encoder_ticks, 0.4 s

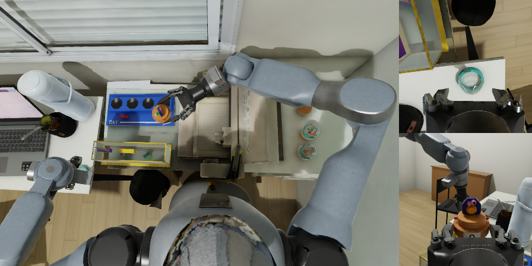R joints -144 -66 92 83 81 23 -52, 378 176 266, -42 87 -26, 88 45 11, 64. L joints 156 -29 -105 -128 30 8 73, 187 550 89, 6 34 -94, -99 17 0, 80. Camera 145 9 1002, 22 5 -97, 1 -100 -5
414,1298,3098,2994,2972,2309,1453,64,3817,1723,856,593,2385,2140,2874,80

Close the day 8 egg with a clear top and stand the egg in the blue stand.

414,1298,3098,2994,2972,2309,1453,23,3789,1728,904,606,2405,2140,2866,80
